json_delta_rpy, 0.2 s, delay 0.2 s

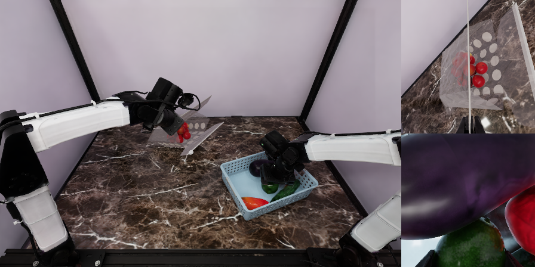R 263 -251 48, 28 2 -96, 0 -100 -2, 64. L 392 112 238, 74 -14 -66, -53 -72 -45, 1. Camera -180 8 658, 77 1 -64, 0 -100 -1

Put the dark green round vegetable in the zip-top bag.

{"right": {"position": {"x": 1.9, "y": 1.5, "z": 46.5}, "rotation": {"roll": 0.2, "pitch": -0.2, "yaw": -0.1}, "grip": 0.60}, "left": {"grip": 0.00}}
